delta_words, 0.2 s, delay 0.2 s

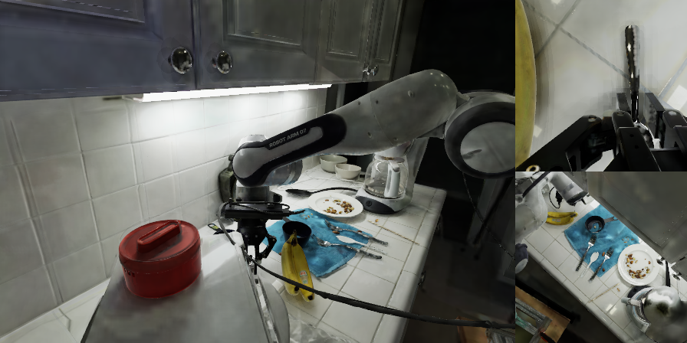R -8 491 601, 0 94 -35, -100 0 1, 16. Camera 506, 1 34 94, 100 -2 0

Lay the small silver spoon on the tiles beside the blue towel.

R right 7 down 1 near 4 tipaway 0 open 15
